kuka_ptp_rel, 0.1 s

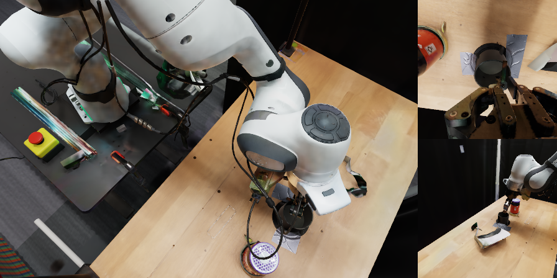R joints 1 26 10 -115 -10 154 2, 647 127 112, 21 4 -98, -26 97 -2, 18. Camera 581 -147 785, -30 33 -90, 74 67 0

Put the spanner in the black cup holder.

PTP_REL {A1 -0.05, A2 0.21, A3 -0.03, A4 0.35, A5 -0.05, A6 -0.13, A7 -0.01}
GRIP(0.0)
